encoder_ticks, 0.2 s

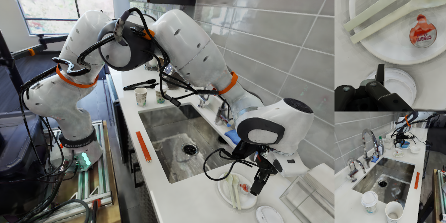R joints -38 40 3 -90 -4 133 29, 583 -414 87, 3 -5 -100, 89 46 0, 69. Camera 126 -602 628, 33 76 -56, 93 -36 6
1618,2501,2085,1022,2006,3567,2378,69

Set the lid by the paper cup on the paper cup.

1586,2514,2075,1096,2031,3549,2384,88
